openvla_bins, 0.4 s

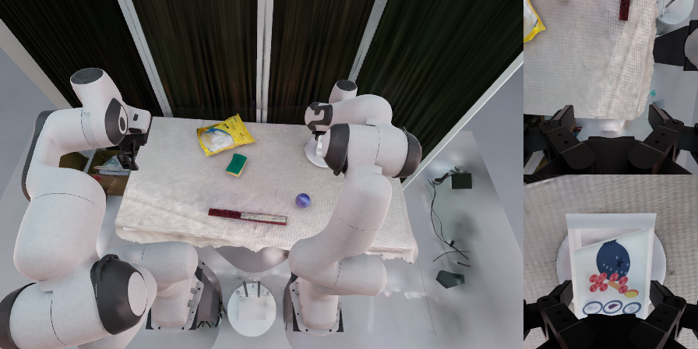R 287 -146 1329, -1 50 87, 96 24 -12, 85. L -391 -59 960, -1 49 87, -1 87 -49, 85. Camera 1165, 1 -49 -87

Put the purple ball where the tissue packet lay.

126 122 106 128 128 128 254 128 128 128 128 128 128 255
